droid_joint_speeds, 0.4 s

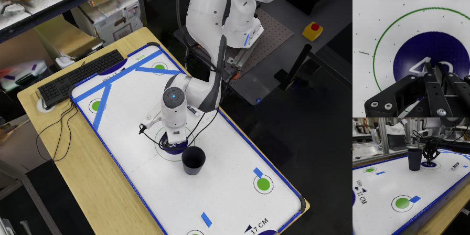R joints 12 36 8 -106 -7 143 -77, 605 221 101, 0 0 -100, -98 -19 0, 10. Camera 905 574 1210, -30 -34 -89, -75 66 0

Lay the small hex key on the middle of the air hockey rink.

[-0.02, -0.09, 0.03, -0.01, 0.02, -0.09, -0.04, 0.71]
